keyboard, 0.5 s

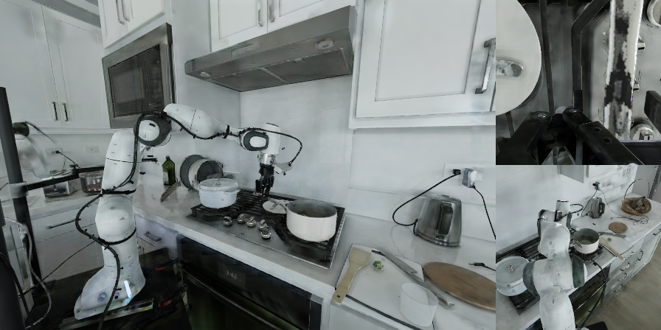R 75 300 863, -9 99 5, -57 -1 -82, 57. Camera 459, 0 16 99, 100 1 0

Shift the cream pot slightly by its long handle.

> x40
